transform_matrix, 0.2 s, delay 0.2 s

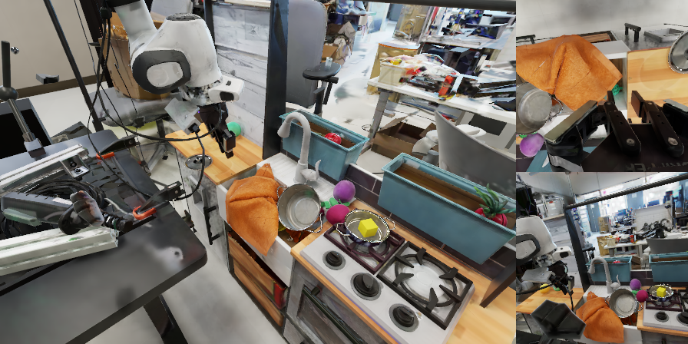R 556 4 235, 20 -1 -98, 8 100 0, 32. Camera 238 -545 633, 50 63 -60, 79 -62 1
matrix: -0.977 0.077 0.201 0.556 0.076 0.997 -0.014 0.004 -0.201 0.002 -0.980 0.235; gripper: 0.032

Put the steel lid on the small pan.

matrix: -0.978 0.014 0.209 0.548 0.014 1.000 0.000 0.064 -0.209 0.003 -0.978 0.230
